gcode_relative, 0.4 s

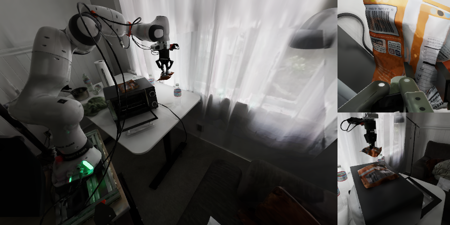R 681 243 275, -3 1 -100, 59 -81 -3, 26. Camera 154 -578 657, 42 66 -62, 81 -58 -7

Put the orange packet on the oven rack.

G91 G1 X-54.8 Y-22.6 Z2.7 A0.7 B-0.6 C10.5 S25.1
